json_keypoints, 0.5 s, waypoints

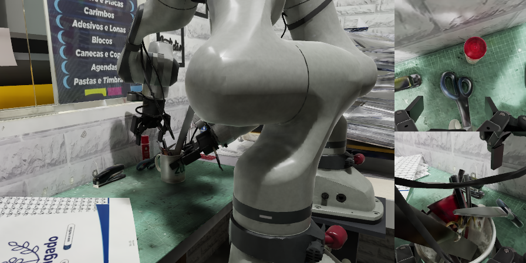R 463 -169 64, 69 54 -47, 61 -79 0, 82. L 577 -197 112, 21 -2 -98, -31 -95 -4, 87. Camera -121 631 372, 50 -84 -20, -86 -51 0
{"right": {"points": [379.7, -233.6, 120.5, 431.7, -128.4, 63.7, 494.3, -209.1, 63.4]}, "left": {"points": [552.4, -194.2, 229.1, 560.3, -248.1, 109.4, 593.7, -146.1, 113.9]}}

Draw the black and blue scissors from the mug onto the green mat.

{"right": {"points": [380.0, -233.6, 120.5, 444.3, -144.2, 63.6, 482.3, -193.2, 63.4]}, "left": {"points": [554.7, -200.2, 204.6, 562.3, -251.2, 83.5, 597.2, -149.1, 91.0]}}
